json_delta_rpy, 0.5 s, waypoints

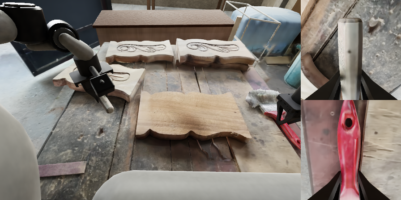R 348 -368 20, -6 -1 -100, -7 100 0, 23. L 381 211 84, -10 -9 -99, -59 81 -2, 24. Base. Camera 63 57 407, 69 1 -72, 2 -100 1

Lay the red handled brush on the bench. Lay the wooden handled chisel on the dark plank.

{"right": {"position": {"x": 0.1, "y": 1.7, "z": 0.1}, "rotation": {"roll": 0.3, "pitch": -0.1, "yaw": 0.1}, "grip": 0.00}, "left": {"position": {"x": -41.4, "y": 29.4, "z": -3.2}, "rotation": {"roll": 0.4, "pitch": 0.5, "yaw": -20.1}, "grip": 0.00}}
